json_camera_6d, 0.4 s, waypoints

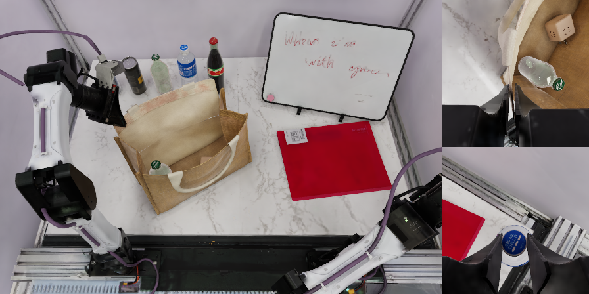R 510 125 772, 76 -18 63, 53 74 -42, 29. L -269 -70 885, 53 12 84, 80 24 -54, 7. Camera 970, -4 -48 -87
{"right": {"position": [0.510, 0.125, 0.772], "rotation": [0.390, -0.653, -0.650, 0.526, 0.737, -0.425], "gripper": 0.029}, "left": {"position": [-0.269, -0.070, 0.885], "rotation": [0.268, -0.963, -0.036, 0.802, 0.243, -0.545], "gripper": 0.007}}

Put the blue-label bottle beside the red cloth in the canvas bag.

{"right": {"position": [0.514, 0.114, 0.758], "rotation": [0.339, -0.637, -0.693, 0.523, 0.740, -0.424], "gripper": 0.000}, "left": {"position": [-0.269, -0.070, 0.885], "rotation": [0.268, -0.963, -0.035, 0.802, 0.243, -0.545], "gripper": 0.000}}
